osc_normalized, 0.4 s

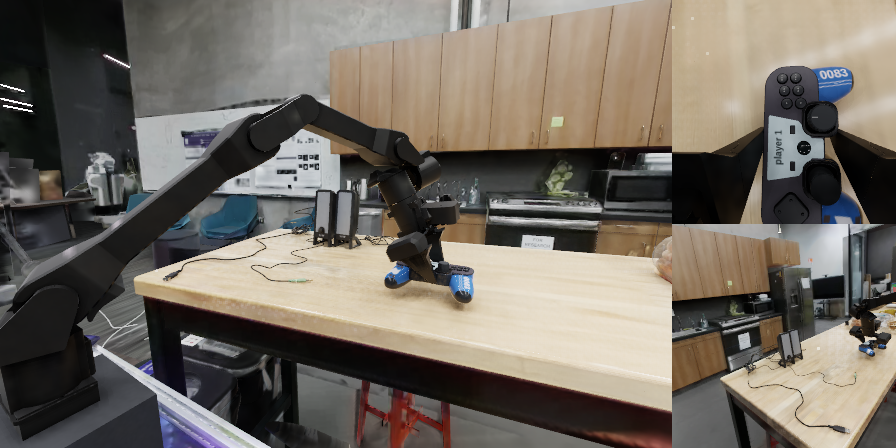R 495 -247 49, 12 -44 -89, -99 -5 -11, 57. Camera -75 -408 242, 82 55 -18, 56 -83 -1

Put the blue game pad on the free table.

[0.004, 0.009, -0.064, -0.001, 0.005, 0.000, -0.04]
